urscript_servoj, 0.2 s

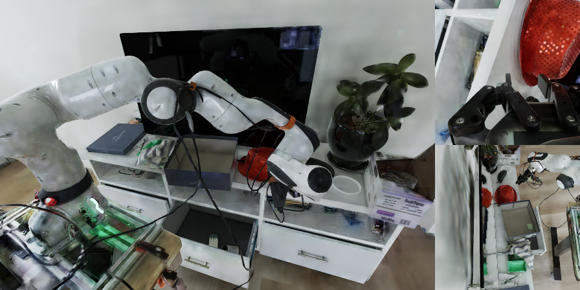R joints -47 75 -16 -62 78 115 -47, 527 -529 558, 66 36 -66, 52 43 74, 46. Camera -185 -631 1190, 72 43 -55, 48 -88 -7
servoj([-0.8256, 1.3159, -0.2820, -1.0854, 1.3562, 2.0087, -0.8203])
rq_move(120)

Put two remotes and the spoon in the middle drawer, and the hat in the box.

servoj([-0.8305, 1.3740, -0.2613, -1.0203, 1.3707, 2.0035, -0.8172])
rq_move(201)
